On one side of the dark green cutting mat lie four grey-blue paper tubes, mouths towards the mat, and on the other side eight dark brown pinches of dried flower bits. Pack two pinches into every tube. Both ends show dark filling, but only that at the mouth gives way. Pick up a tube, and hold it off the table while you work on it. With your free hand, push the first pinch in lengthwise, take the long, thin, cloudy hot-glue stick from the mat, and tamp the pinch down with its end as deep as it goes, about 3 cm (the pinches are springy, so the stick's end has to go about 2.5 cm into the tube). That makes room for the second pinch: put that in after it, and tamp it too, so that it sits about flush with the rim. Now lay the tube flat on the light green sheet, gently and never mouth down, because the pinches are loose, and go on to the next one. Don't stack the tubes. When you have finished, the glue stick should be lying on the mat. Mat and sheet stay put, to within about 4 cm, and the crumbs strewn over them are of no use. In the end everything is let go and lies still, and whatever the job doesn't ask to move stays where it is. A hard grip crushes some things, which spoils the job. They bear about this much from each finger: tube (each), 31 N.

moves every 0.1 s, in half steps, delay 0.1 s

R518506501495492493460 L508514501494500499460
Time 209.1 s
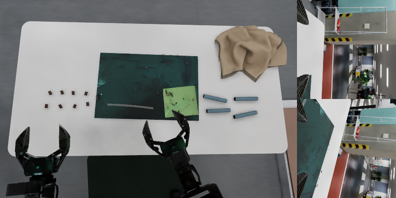C580 R516676272467529590593492536095e567618141 L425664264493511599600499507094e443617126

R536512500490484487460 L517528503490498500460
R582520506482470472460e619480534 L539554506480498499460e480502503
R612532505472458460460e651470558 L558580509469498497460e473506508
R634524516473450454471 L575590513465500495462
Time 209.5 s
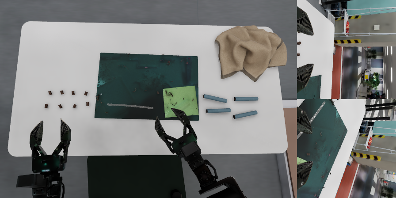C580 R530683270456550575580484557049e583614148 L431677265491527596600500510050e442618128

R632524518473450454482 L579596514463498496472
R637526519473450454492 L571590515465498495484e501524544
R632528518473450454500 L565582516467498495494e490526552
R637532519470452452500 L549556513477500497500
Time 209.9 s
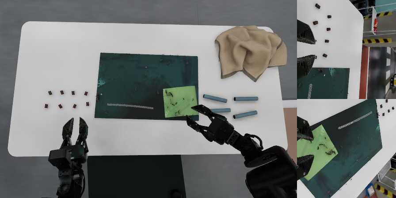C580 R553690270453575546551480584031e605606165 L443695266489550586599500513023e442621133

R636534515468450452500 L536532513488500498500
R634532518471452454500 L517518505494500499500e473508520
R630530518471454456500 L507504503e455504513
R592520518479466469500
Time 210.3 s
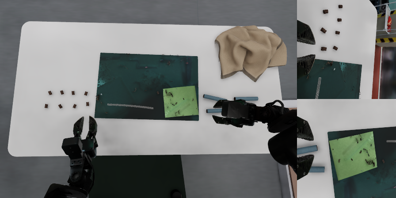C580 R583699270475597506506495600031e614598188 L448702267489558581599500513022e440624139

R562510519489480481500 L506498501
R526504510495490493500 Le477500506
R507502503 Le477500506
hold
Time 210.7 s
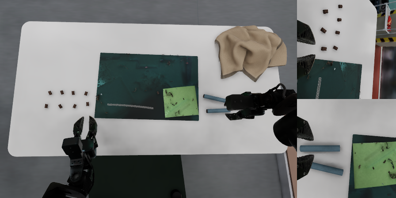C580 R591700273482598499497500600031e613597197 L449702267490557581599500512022e436624140

hold
hold
hold
hold
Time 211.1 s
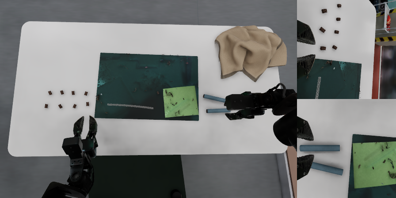C580 R591700273482598499497500600031e613597197 L449702267490557581599500512022e435624140

hold
hold
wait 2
R494504501 L499504504
R490508502 L497508509
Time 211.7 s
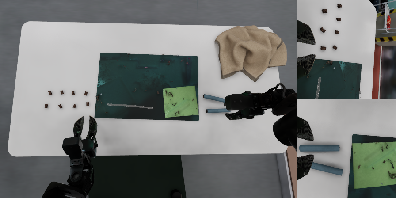C580 R590700273482598499497500600031e612597197 L449702268490557581599500512022e434624141

R490510502 L498508512e471504523
R492508501 L498508512e464504526
R490508502 L498508514
R494506503 L501504508
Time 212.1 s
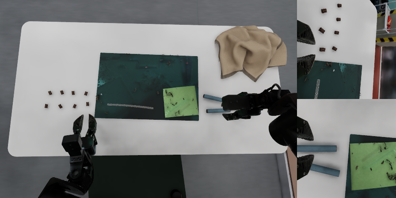C580 R589702272482598499497500600031e611599197 L448704270490557581599500513022e430625144

R492506503 L499504508
R492506503 L500506510e475502524
R490508502 L500508512e470502529
R490510502 L498508514
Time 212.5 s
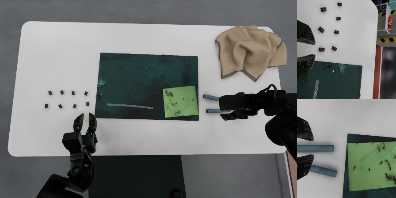C580 R586704273482598499496500600031e610600197 L448705272490557581599500513022e428625148

R490510503 L502508512498500500500
R494506503 L499504508
R500506502 L501506508e488502516
R504510501 L501512508e487502520
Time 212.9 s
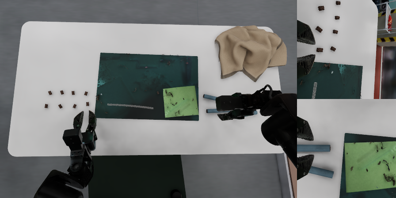C580 R585706273482598499497500600031e609601198 L448707273489558581599499514022e426626151

R502510502 L499510508
R503510504 L501508508
R503510504 L501510508
R502508502 L503510508
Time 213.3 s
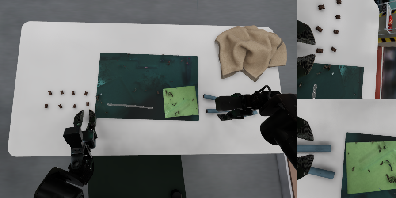C580 R586708273482598499497500600031e608602198 L447709275489558581599500513022e425626153

R502508502 L503508508e491500518
R505508503 L503506508e487500518
R502508502 L499508508
R502508502 L501508506
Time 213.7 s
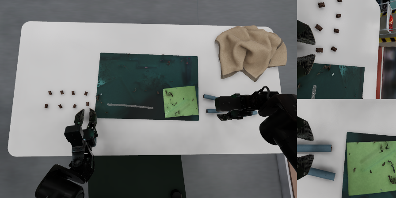C580 R586709273482598499497500600031e607603199 L447711276489558581599500513022e424626156

R502508502 L501508506
R503508504 L505508507
R503508504 L505508507
R502508502 L503508508e495500517
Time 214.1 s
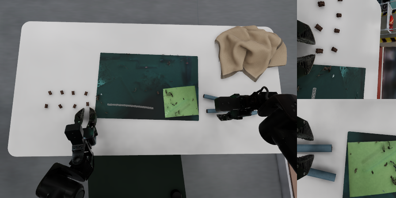C580 R586711273482598499497500600031e606603199 L447713277489558581599500513022e424627159

R502508502 L503508508e491500518
R502508502 L499508506
R500500500 L500500500
R500500500 L500500500
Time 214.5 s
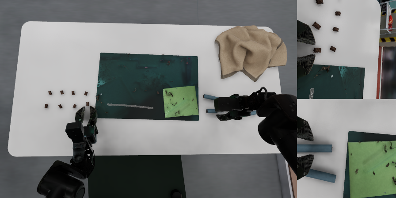C580 R586713273482598499497500600031e606604200 L447713279489558581599500513022e424627161

hold
hold
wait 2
L501500506502500500500
L503498510
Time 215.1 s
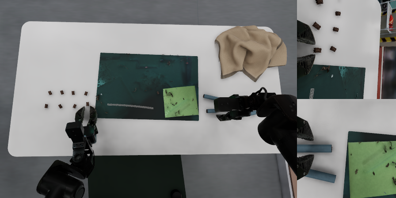C580 R586713273482598499497500600031e606604200 L447713279489558581599500513022e423627161

L503498508
L503498504
hold
hold
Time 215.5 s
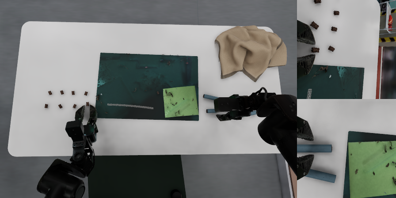C580 R586713273482598499497500600031e606604200 L447713280489557581599500513022e424627162

R500500500500500500480 L504498499500500500483
R500498500500500500480 L504498499500500500483
R500498500500500500485 L502498502502500500488
R500500500500500500494
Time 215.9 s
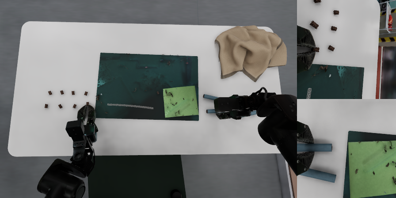C580 R586713273482598499497500600018e606604200 L447712280489557581599500513006e424627162

R500496500500500500494 L502496498
R500490500500500500494 L502490500
R498476500500500500504 L504476499498504500500e470492501
R496466501 L506466499498508502506e460488500
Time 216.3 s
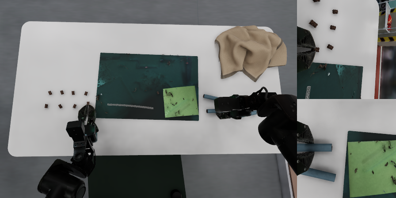C580 R586710273482598499497500600018e607603199 L448711280490558581599500513005e421626162

R480454503 L535456507497528507500
R466448505 L561456505491544507500
R439452509511500506500 L580450508487560510500
R421458514520500511500 L595448510486572512500
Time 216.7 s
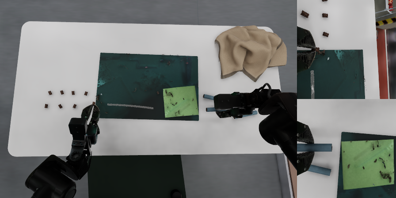C580 R581702274482598501498498600018e609601197 L457705279507563577599504488005e412623165

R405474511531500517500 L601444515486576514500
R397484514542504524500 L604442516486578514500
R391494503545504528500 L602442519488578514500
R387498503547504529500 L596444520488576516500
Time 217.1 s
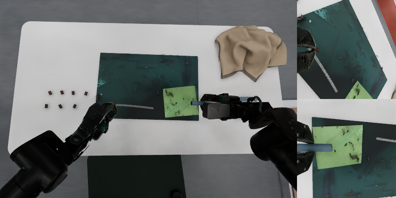C580 R559695281467588533503466594018e609604186 L482695278542576549571506430005e405615188

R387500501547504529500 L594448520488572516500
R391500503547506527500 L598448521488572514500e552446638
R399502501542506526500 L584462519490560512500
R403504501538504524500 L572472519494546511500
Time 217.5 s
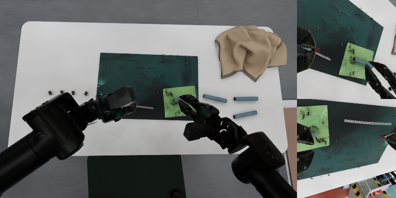C580 R536693284453562563517436575012e604610176 L502686279552584516527501404005e410607210

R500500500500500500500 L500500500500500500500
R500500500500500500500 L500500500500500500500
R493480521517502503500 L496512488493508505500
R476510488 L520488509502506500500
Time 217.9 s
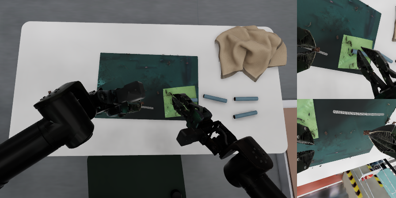C580 R532693285451554568520431569012e600613175 L506685278551585510520499402005e414604217

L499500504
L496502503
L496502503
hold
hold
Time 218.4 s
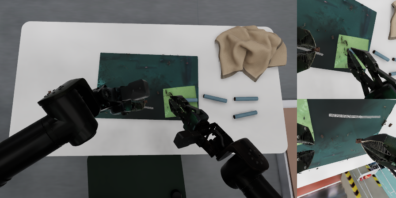C580 R532693285451555568520431570012e599614174 L506685279551585510520500402005e416603218

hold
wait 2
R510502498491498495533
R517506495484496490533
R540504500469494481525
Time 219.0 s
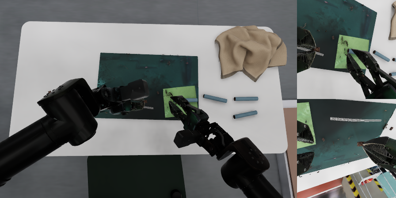C580 R533694283452561563516435575035e601613177 L505685279551585510520500402005e416603218

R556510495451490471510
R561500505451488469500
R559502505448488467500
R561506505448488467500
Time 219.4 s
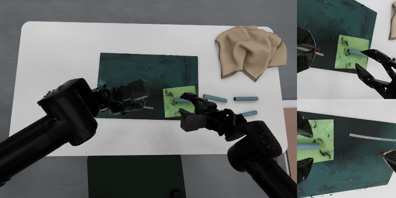C580 R546699279466590527498470595044e603610188 L505685279551585510520500402005e416603218

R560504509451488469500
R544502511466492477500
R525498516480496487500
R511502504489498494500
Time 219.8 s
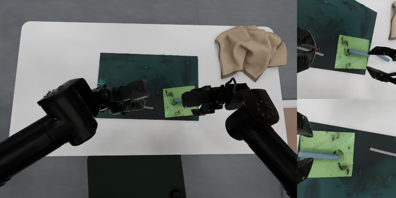C580 R555700279481598500489497599044e599608203 L505685279551585510520500402005e416603218

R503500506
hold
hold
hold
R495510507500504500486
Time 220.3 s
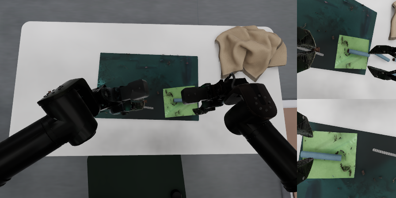C580 R556700279483598498489500599044e597608206 L505685279551585510520500402005e416603218

R488518514500508500485
R477530522502510500489
R474538526502512500495
R476536518500510500500
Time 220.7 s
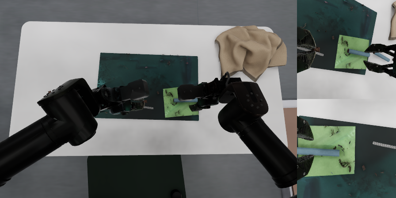C580 R553706283483599499496500600031e592610208 L505685279551585510520500402005e416603218

R484530513
R491522505
R494516501
R498508502
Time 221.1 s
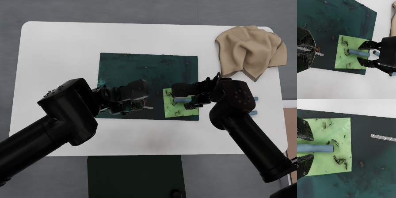C580 R550711284483599499498500600030e588612210 L505685279551585510520500402005e416603218

hold
hold
hold
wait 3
R500500500500502500481
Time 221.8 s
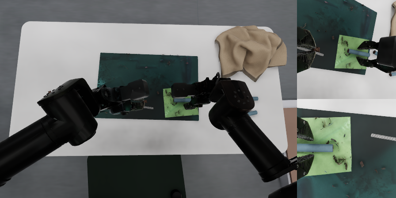C580 R550712284483599500498500600030e587612211 L505685279551585510520500402005e416603218

R500500500500502500481
R498500500500500500485
R498500500500500500494
R500494500500500500494
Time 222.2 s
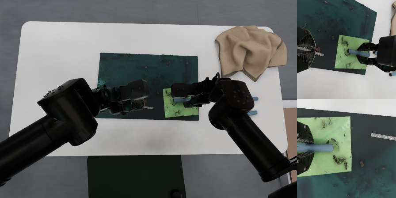C580 R550712284483599500498500600017e587612211 L505685279551585510520500402005e416603218

R500488500500500500494 L500498500
R500470498500500500504
R498454498
R486444500507502503500
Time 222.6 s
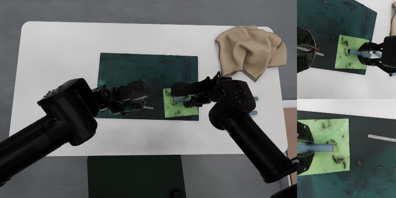C580 R549707284483599500498500600017e589612209 L505685279551585510520500402005e416603218

R474440500513502508500
R461456496533502517500 L502498502500504500500
R451472497551504527500 L503498504500506502500
R448492476558506534500 L508500511500506502500
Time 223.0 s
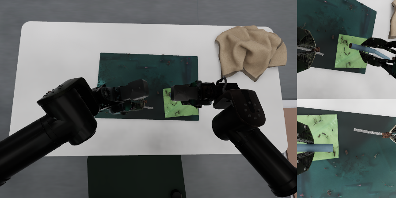C580 R542696287474594520501479598017e595612200 L505685279551585509519500402005e416603219

R448500476564506537500 L520500509500508502500
R453508469560506535500 L524504509500506502500
R457512470556506534500 L527506504
R472516478538506523500 L518506501
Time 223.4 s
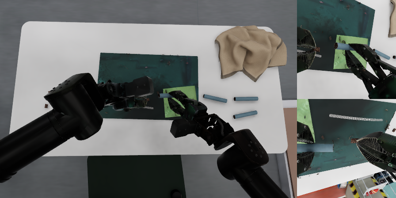C580 R528691287451556567519432571017e598615178 L509686281550586508515500401005e420602221

R487520482518504513500 L512504500
R491506495509500507500 L506502501
R499508496 L506500499
L504500499
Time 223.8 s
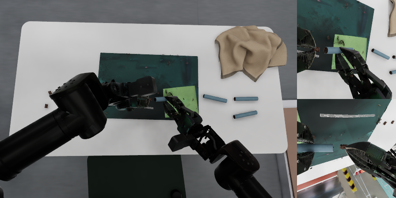C580 R527694284449548572524428565017e595616174 L510686281550586507515500401005e422602222

L504500499
L504500499
L504500499
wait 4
L510502500
L520504499
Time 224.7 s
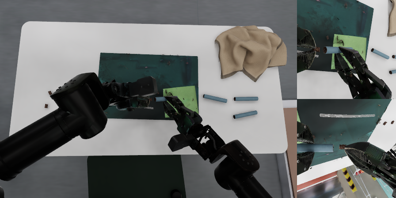C580 R527694284449548571523428565017e595616174 L511686281550586507515500401005e422602222

L526506498
L522510501
L518510501
L516510502
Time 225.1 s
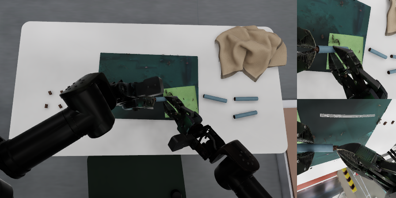C580 R527694284449548571523428565017e595616174 L516688281550586507514500401005e426603223

L510506500
L504504499
hold
hold
